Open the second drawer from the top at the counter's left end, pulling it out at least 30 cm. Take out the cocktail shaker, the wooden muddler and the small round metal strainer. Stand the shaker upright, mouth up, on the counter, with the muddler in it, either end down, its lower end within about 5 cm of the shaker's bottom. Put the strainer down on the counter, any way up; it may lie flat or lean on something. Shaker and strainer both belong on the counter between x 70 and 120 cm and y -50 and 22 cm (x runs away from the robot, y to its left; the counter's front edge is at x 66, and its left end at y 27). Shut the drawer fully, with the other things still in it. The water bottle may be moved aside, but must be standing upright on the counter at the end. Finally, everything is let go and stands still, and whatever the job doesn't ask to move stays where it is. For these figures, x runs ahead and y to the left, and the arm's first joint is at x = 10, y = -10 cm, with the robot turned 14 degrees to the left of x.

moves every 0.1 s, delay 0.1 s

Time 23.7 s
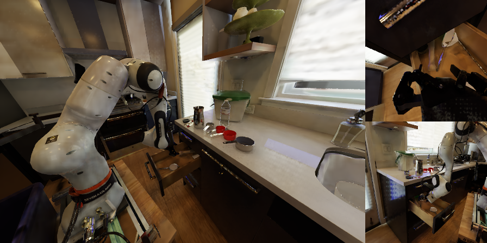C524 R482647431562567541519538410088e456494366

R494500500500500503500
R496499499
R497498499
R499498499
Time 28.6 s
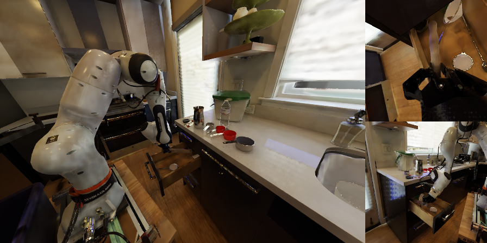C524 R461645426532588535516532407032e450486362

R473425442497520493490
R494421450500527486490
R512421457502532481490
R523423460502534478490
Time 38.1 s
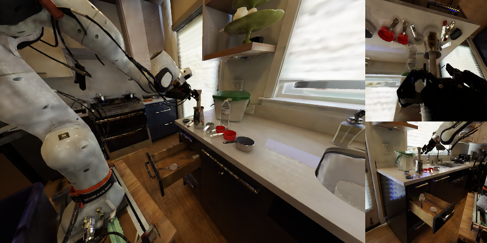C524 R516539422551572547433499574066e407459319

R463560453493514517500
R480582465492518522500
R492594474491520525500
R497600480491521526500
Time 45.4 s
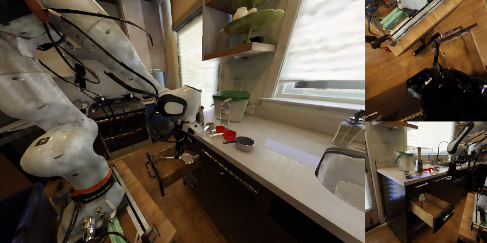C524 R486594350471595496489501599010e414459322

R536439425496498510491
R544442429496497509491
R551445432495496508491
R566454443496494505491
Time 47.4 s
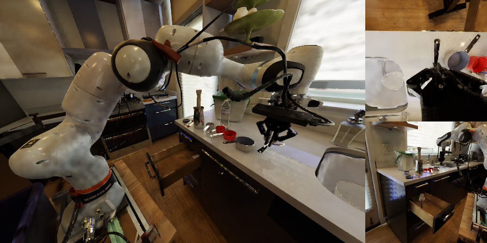C524 R591577342496600500448498585010e474497333

R522534495499500496490
R515523493499501497490
R511514492499501497490
R509506492
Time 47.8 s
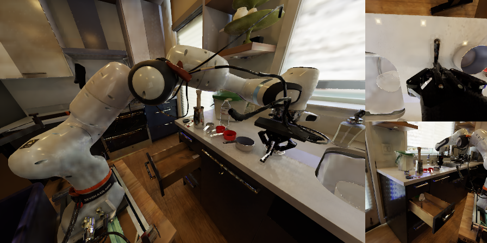C524 R596590343497600500447498585010e479505333

R508502492
R507501493
R506501492
R506501492
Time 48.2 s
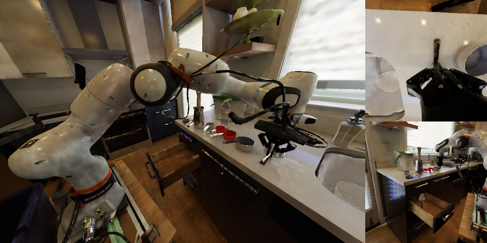C524 R596592343498600500447499585010e479507334

R505500492
R505499492
R505499492
R505498492500501498518
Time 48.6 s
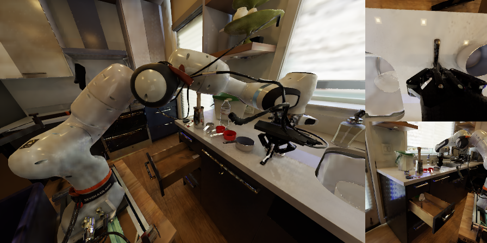C524 R597593343498600500447499585010e479507333

R505498492500501498518
R504498492500501499518
R502498494499501499508
R501498498
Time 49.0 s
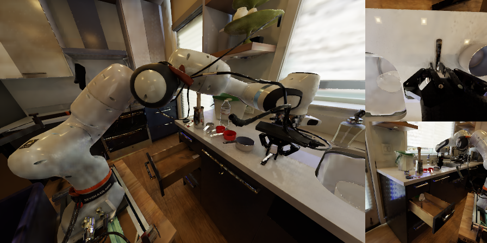C524 R598593341499600501447499585028e479507333

R500498500
R499498501
R499498500
R499498500
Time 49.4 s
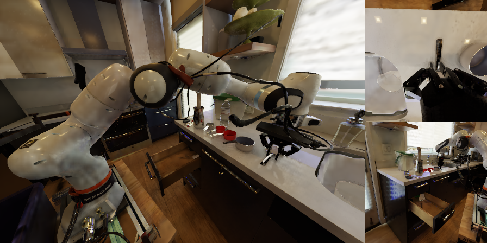C524 R598593341500600501447499585028e479507333

R499498499
R499498499
R499498499
R499498499
R499498499
R499498499
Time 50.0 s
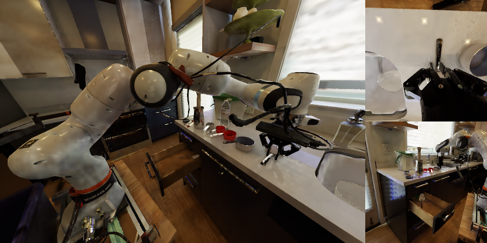C524 R598593341500600500447500585028e479507333

R499498499
hold
hold
hold
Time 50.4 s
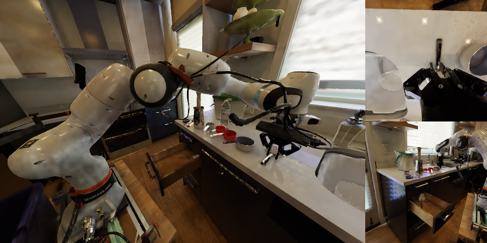C524 R598592341500600500447500585028e479507333

R498501499
R498501499
R497487498
R495473497
R484450499501499502472
R474432501501499503472
R450438510502497505476
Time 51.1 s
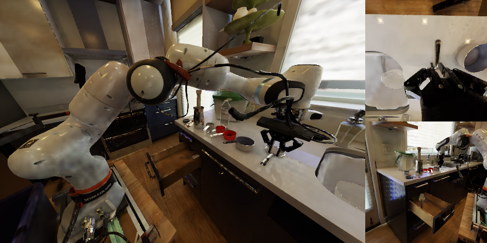C524 R597585340500600500448500585019e477503333

R429452518502496507486
R411474526502495509500
R400489530503495510500
R395498531503495510500
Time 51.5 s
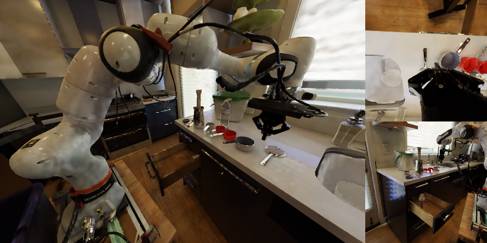C524 R582570346495600501445496584000e467488333

R395501531503495508500
R398505531503495506500
R400507533503495505500
R403514535503496504500
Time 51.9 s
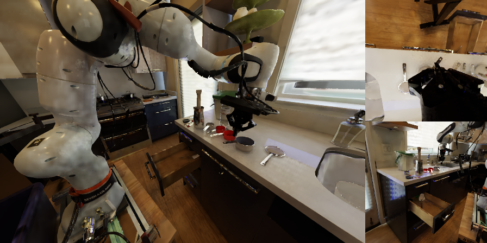C524 R554570356484599503442488581000e450474334

R407519535502496503500
R412526536501496501500
R416531537501497500500
R421537538501497499500
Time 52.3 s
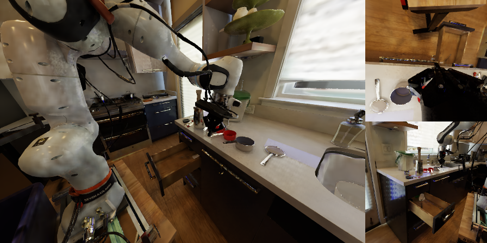C524 R527576367478598503440484578000e436466332

R425540538501498498500
R429544539501498498500
R431546540
R433547541502499498500
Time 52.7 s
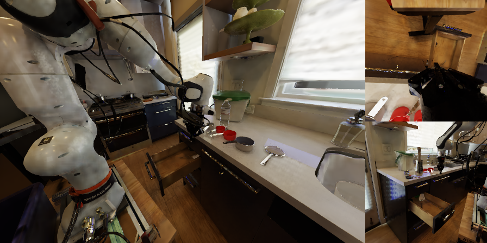C524 R504589378478598500436485576000e427463332

R435547542502499498500
R436546542
R437547543
R436547542502500499500
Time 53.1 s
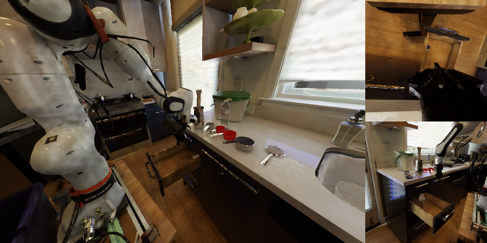C524 R483604389479598499434487574000e425463336

R434548540
R430545537501500500500
R427542534
R422535528500501500500
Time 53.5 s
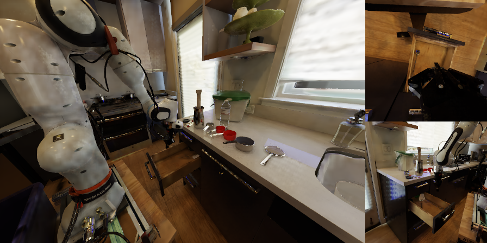C524 R461617399480598499433487573000e424464342

R419530524
R415523518
R413518513501501501500
R413518509
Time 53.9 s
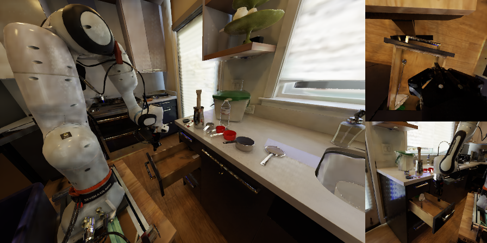C524 R436626404480598497432488572000e422466349

R415519508500502501500
R435536508
R453553509
R477559510500503501500
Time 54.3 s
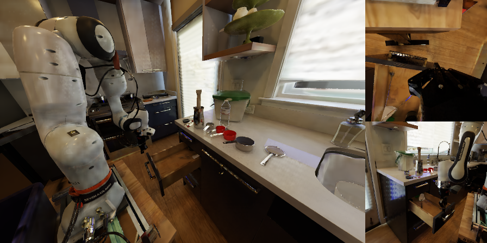C524 R412631405481598496431489571000e418468355

R492561511500503502500
R504548517500503503500
R512534523501502503500
R517521526
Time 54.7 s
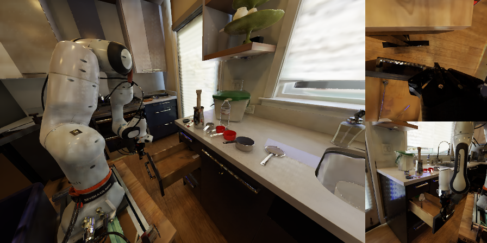C524 R408644404480598496433490573000e423477368

R520512526
R520507524
R519505522
R523505523502500500500
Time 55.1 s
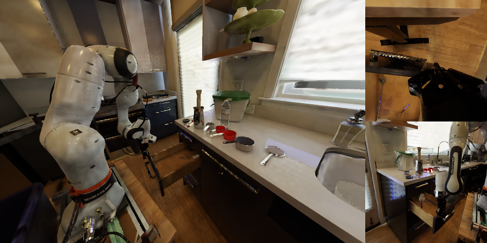C524 R413647408481598497433489574000e426480372

R527505526504500498500
R541506534507501494500
R555506543510502490500
R570506552513503486500
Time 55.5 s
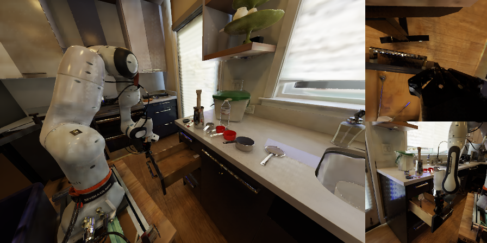C524 R419647412483599499434489574000e427481372

R580505559515504483500
R585505562516504482500
R587505563516503481500
R588506563516503481500
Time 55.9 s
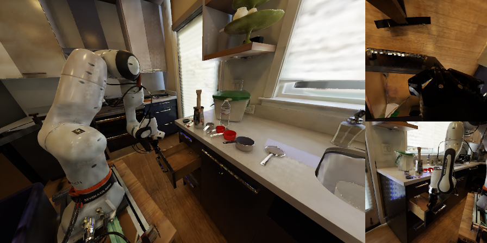C524 R438647424498599512436490576000e428484375

R588506563516503481500
R587506563516503481500
R586507562516503481500
R580507558514502482500
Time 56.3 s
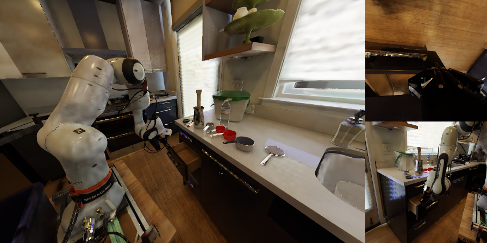C524 R459647437515596525438489578000e431491380

R574507554513502483500
R565506548511501485500
R557506542510501486500
R546505535508500489500
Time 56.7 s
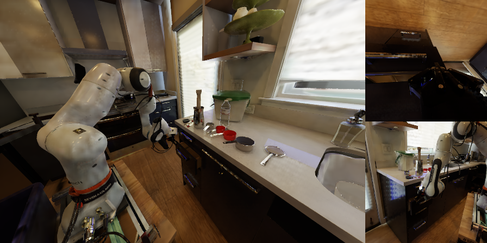C524 R477647448529589535439489579000e435500385

R537505530506500491500
R529505525504499493500
R524505521503499495500
R519505516502498496500
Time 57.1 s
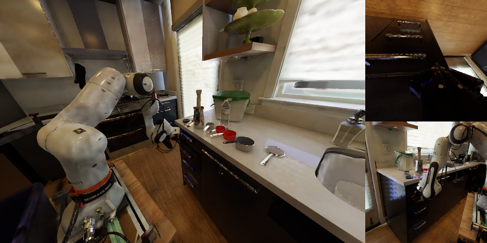C524 R485647454535586538440489579000e436505387

R515505513501498496500
R513505511501498497500
R512504510501499497500
R512504510501499497500
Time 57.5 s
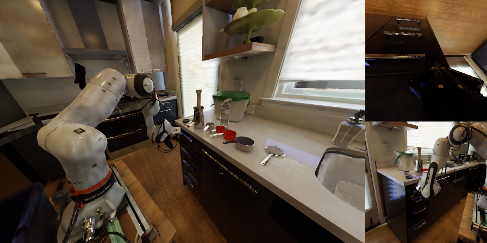C524 R486647455535585539440489579000e437506388

R512504510501499497500
R512504509501499497500
R510504507
R507503504
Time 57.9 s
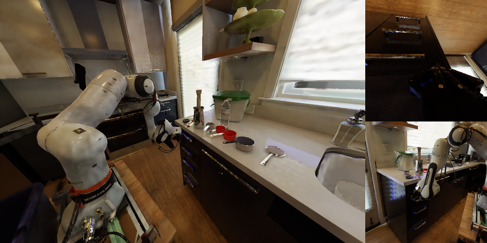C524 R487648457536584540439489578000e437507388

R506501503
R507500503
R507499503
R507499503
R507499503
R507499503
R507499503
R507499503
R507499503
R507499503
R497495498
R488491493
R470480483
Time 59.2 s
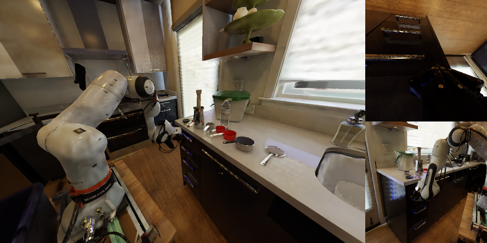C524 R487648457536584540438490578000e437508389

R452471472
R438464462499501501540
R431458456498501503540
R439460457498501504540
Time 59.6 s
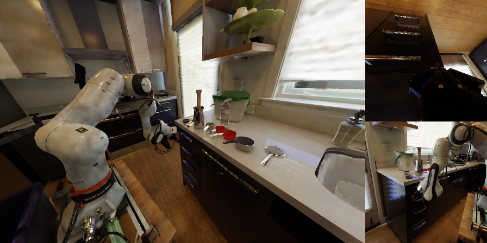C524 R479644454539582542437490577008e432504389

R450464459498502504540
R467473466498502504540
R479482472498503503540
R486489478498503503540
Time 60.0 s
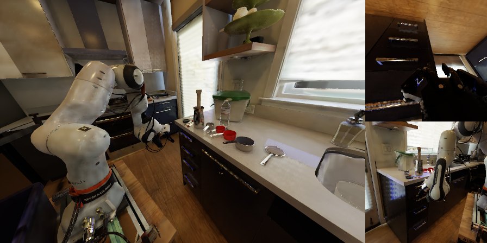C524 R467635449538582542436490576047e425495386

R489493481498503503536
R489495483498502503527
R489495484498502503517
R489495486499502503507
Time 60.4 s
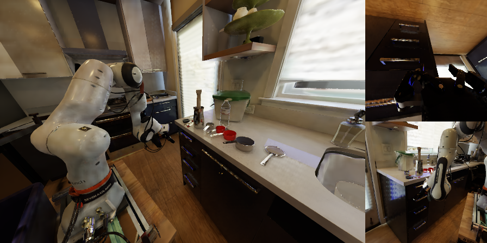C524 R467634446539582541437491577084e425493384

R491496490499501503500
R494498495
R498500498
hold
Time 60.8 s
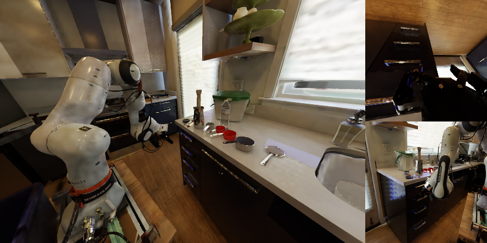C524 R464633443537583541438490578088e424491383

R501502501
R502503502
R502502502
R502502502
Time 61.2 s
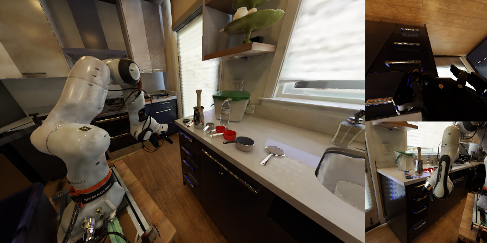C524 R464633443537584540438490578088e424490382

R502502502
R502502502
R502502502
R502502502
R501502502
R500502502
R500502502
R500503502
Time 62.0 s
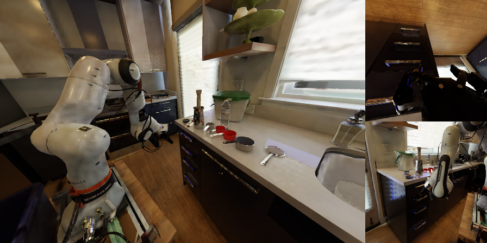C524 R464633443537584540438490578088e424490382

R500503501
R500502500
hold
hold
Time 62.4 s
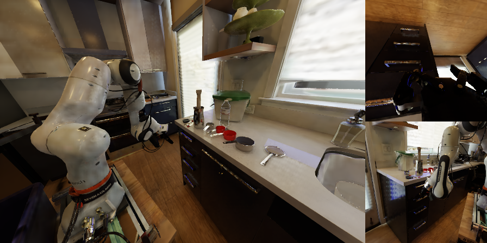C524 R464633443537584540438490578088e424491382

hold
hold
hold
hold
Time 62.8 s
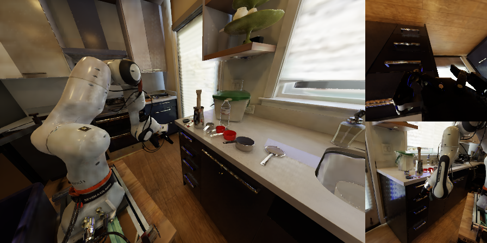C524 R464634443537584540438490578088e424491383

hold
hold
hold
hold
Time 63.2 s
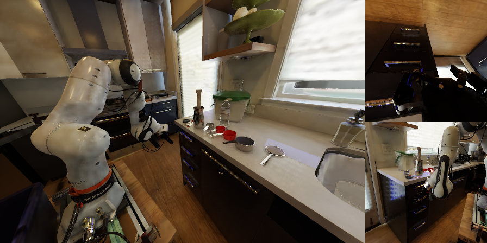C524 R464633443537584540438490578088e424491383

hold
hold
hold
hold
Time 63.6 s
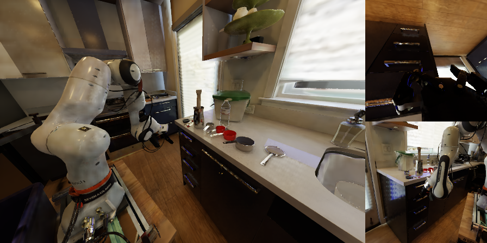C524 R464633444537584540438490578088e424491383

done
